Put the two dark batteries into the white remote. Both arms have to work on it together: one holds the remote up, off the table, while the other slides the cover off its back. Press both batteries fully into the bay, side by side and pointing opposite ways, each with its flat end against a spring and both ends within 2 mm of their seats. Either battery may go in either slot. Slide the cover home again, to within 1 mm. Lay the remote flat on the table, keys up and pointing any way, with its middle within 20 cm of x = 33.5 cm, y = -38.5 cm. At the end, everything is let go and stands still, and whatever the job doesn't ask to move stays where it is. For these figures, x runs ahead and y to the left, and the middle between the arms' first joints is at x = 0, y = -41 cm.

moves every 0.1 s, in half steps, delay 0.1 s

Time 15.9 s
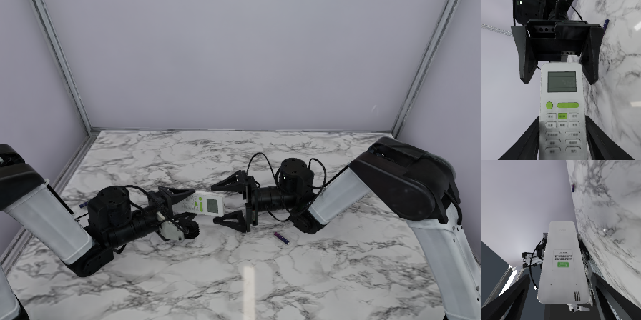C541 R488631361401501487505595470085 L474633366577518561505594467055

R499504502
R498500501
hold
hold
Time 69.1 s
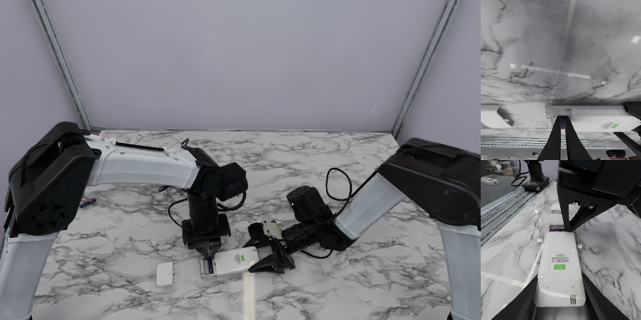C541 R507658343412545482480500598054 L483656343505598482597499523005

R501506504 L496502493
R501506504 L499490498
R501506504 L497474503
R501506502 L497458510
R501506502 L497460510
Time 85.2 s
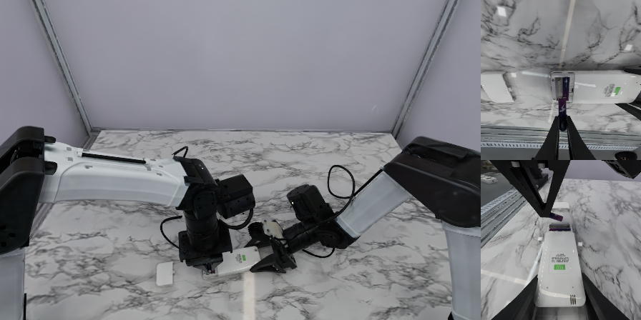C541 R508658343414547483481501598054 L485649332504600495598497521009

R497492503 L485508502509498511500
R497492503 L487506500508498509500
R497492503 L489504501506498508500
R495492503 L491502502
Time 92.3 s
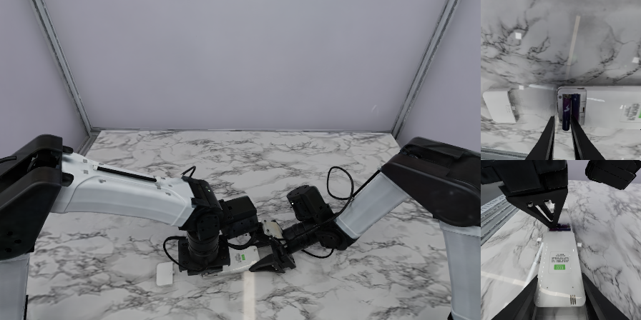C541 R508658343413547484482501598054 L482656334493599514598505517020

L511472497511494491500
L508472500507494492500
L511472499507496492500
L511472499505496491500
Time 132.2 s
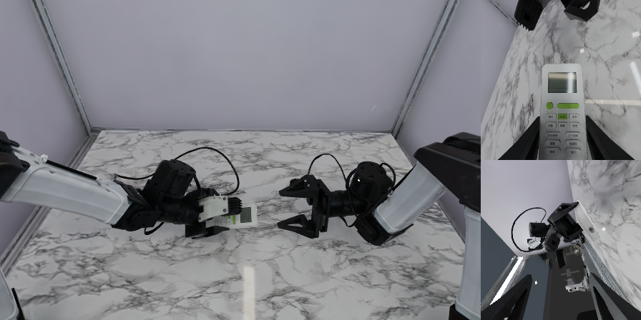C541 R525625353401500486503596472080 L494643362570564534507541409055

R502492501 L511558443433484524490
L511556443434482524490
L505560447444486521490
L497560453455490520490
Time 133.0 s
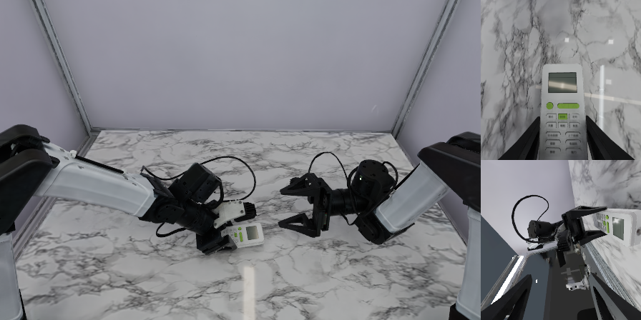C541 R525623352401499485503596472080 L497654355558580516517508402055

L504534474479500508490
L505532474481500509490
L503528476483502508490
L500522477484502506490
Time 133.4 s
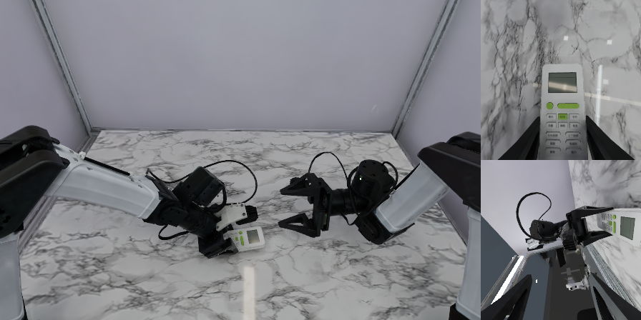C541 R525623352401499485503596472080 L498656355557581515519504402055

L498518479486502506490
L498518479486502506490
L497518480486504506490
L497518480488504507490
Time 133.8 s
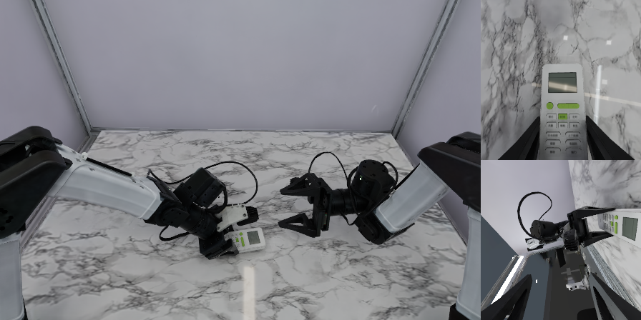C541 R525623352401499485503596472080 L498657354557581514520503402055

L497516480488504507490
L496512484492502506490
L497506489495502503490
L499502496
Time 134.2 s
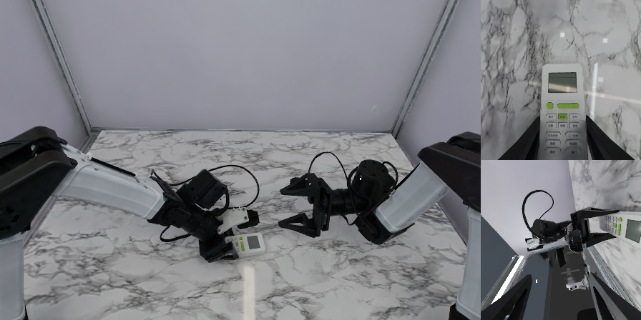C541 R525623352401499485503596472080 L498659352555583509518499402055

hold
hold
hold
hold
L498502499500500500526
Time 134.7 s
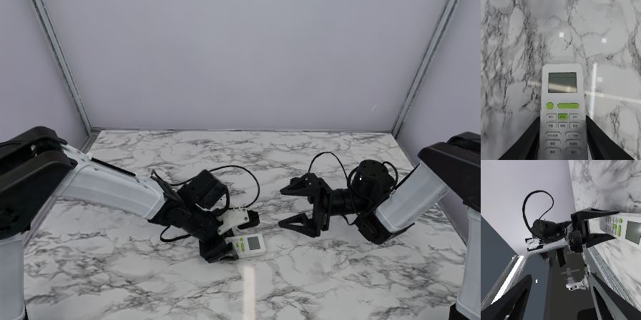C541 R525623352401499485503596472080 L498659352555583509518498402055

L498502499500500500526
L498502499500500500521
hold
hold
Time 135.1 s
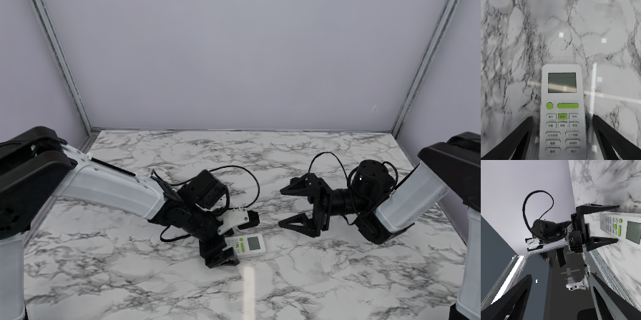C541 R525623353401499485503596472080 L498659352555583508518498402080

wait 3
L486480498
L474460496
L462414493
L454370493
L461384497
L472422502
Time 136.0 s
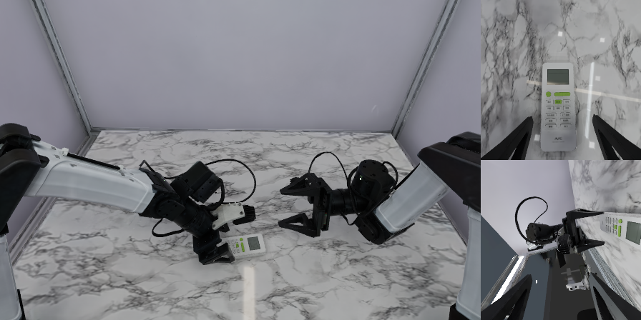C541 R525623353401499486503596472080 L495649350555583508518497402080

L484468504
L485494502
L488492505
L493490508
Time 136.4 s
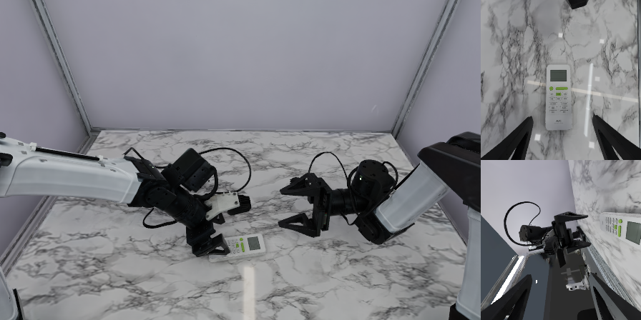C541 R525623353401499486503596472080 L493644349555583507518497402080

L495488509
L500486508
L503486505
L505486504
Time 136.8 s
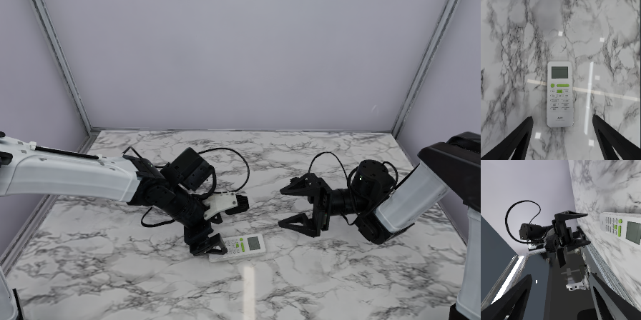C541 R525623353401499486503596472080 L491644350554584507518497402080

L504488501
L504490501
L502492501
L502496501
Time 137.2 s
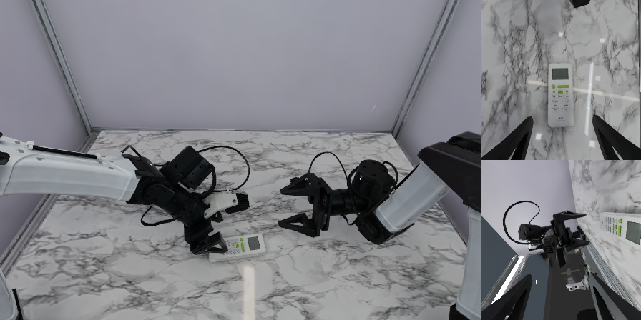C541 R525623353401499486503596472080 L492643350554584508518498402080

hold
hold
hold
hold
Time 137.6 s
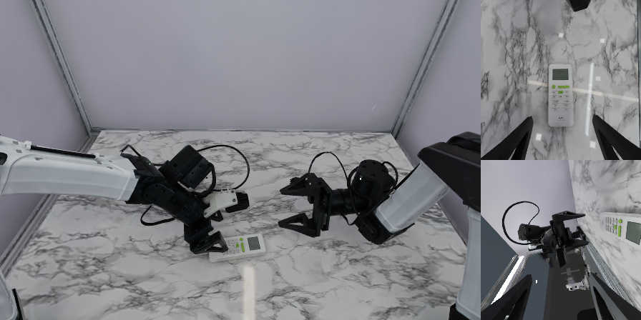C541 R525623353401499486503596472080 L492642350555583508518498402080

hold
hold
hold
hold
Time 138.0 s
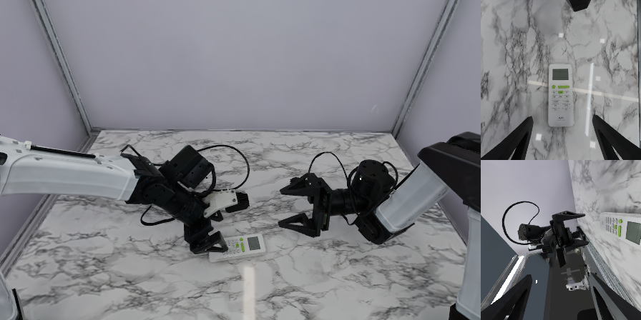C541 R525623353401499486503596472080 L492642350555583508518498402080

hold
hold
hold
hold
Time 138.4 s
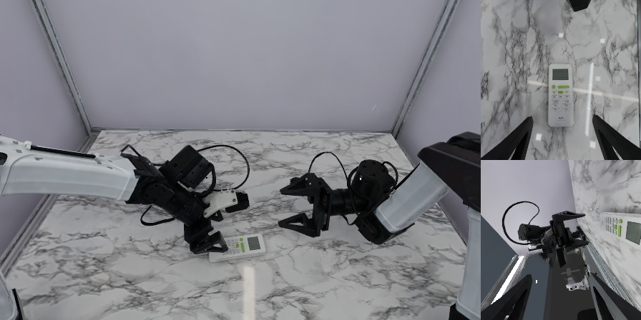C541 R525623353401499486503596472080 L492642350555583508518498402080

done
